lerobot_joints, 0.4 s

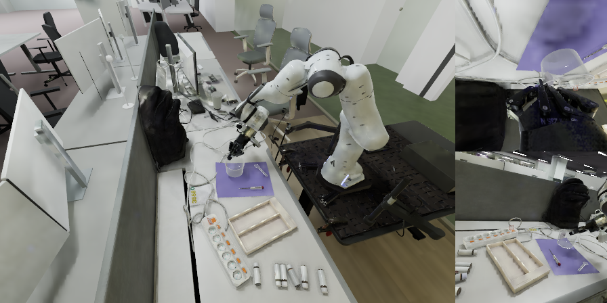R joints -12 32 -24 -126 101 133 -133, 530 -265 99, 65 25 -72, -25 96 11, 6. Camera 746 550 931, -18 -71 -68, -97 25 -1
{"j1.pos": -11.7, "j2.pos": 31.5, "j3.pos": -24.1, "j4.pos": -126.0, "j5.pos": 101.3, "j6.pos": 133.0, "j7.pos": -132.5, "grip.pos": 7}

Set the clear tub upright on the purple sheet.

{"j1.pos": -12.2, "j2.pos": 33.3, "j3.pos": -23.8, "j4.pos": -125.8, "j5.pos": 103.1, "j6.pos": 132.6, "j7.pos": -135.5, "grip.pos": 0}
